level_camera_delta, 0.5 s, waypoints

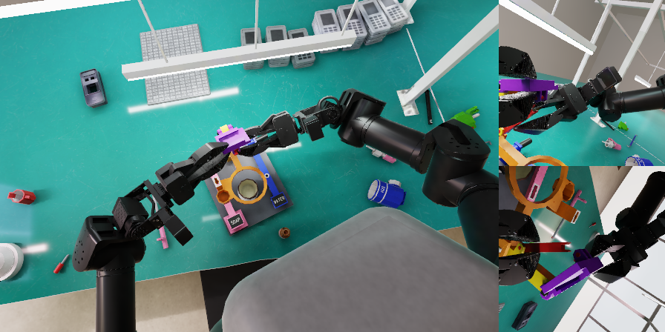R -36 708 250, -93 22 -30, -37 -52 77, 13. L -57 628 218, 77 11 63, 19 90 -39, 16. Camera 861, 0 96 27, 100 0 0

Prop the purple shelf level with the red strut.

R500500500499500500487 L502509497517500508484
